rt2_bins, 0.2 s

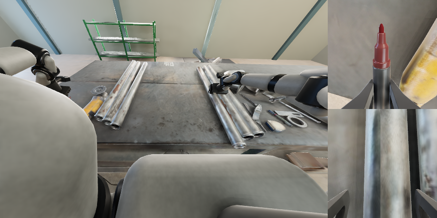R 644 -331 59, 62 -3 -79, -5 -100 -1, 65. L 429 579 124, 6 22 -97, 18 -96 -20, 15. Base. Camera 64 59 462, 70 -2 -72, 0 -100 2

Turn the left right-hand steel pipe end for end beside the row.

0 123 126 114 126 132 128 68 121 149 122 128 129 143 255 128 128 128
